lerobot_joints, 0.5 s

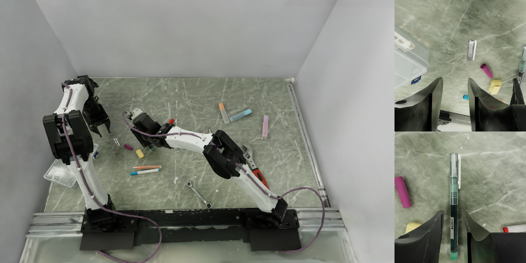R joints 57 144 115 -16 8 8, 353 212 33, 50 52 -69, 72 -70 -1, 23. L joints 12 120 99 -70 -1 -19, 359 372 86, -1 0 -100, 52 -85 0, 32. Camera -179 18 968, 52 -4 -85, -3 -100 3
{"right_j1.pos": 57.3, "right_j2.pos": 143.6, "right_j3.pos": 114.9, "right_j4.pos": -15.8, "right_j5.pos": 7.9, "right_j6.pos": 8.1, "right_grip.pos": 26, "left_j1.pos": 12.2, "left_j2.pos": 120.1, "left_j3.pos": 98.9, "left_j4.pos": -70.1, "left_j5.pos": -0.6, "left_j6.pos": -19.2, "left_grip.pos": 36}

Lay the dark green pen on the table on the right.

{"right_j1.pos": 57.4, "right_j2.pos": 144.3, "right_j3.pos": 113.5, "right_j4.pos": -15.3, "right_j5.pos": 8.5, "right_j6.pos": 8.3, "right_grip.pos": 27, "left_j1.pos": 7.5, "left_j2.pos": 123.8, "left_j3.pos": 108.3, "left_j4.pos": -75.1, "left_j5.pos": -0.5, "left_j6.pos": -26.3, "left_grip.pos": 37}
